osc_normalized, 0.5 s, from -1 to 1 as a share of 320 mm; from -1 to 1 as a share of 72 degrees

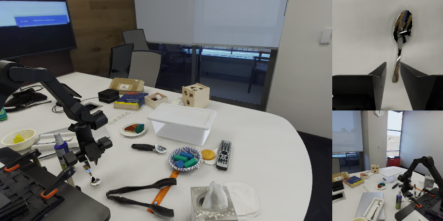R 364 -15 53, 1 0 -100, -95 32 -1, 24. Camera -40 -629 620, 77 46 -44, 50 -87 -4

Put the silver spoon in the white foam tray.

[-0.030, -0.008, -0.005, 0.000, 0.000, -0.017, 0.41]
